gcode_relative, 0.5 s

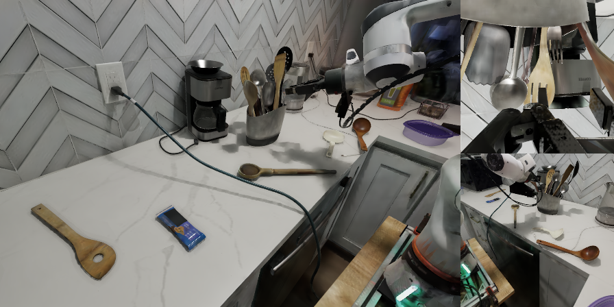R 540 -33 241, 86 35 -38, -36 93 5, 40. Camera 77 617 468, 64 -55 -54, -62 -78 6

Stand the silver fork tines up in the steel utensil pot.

G91 G1 X0.2 Y0.0 Z-0.2 A0.0 B0.0 C0.0 S40.8
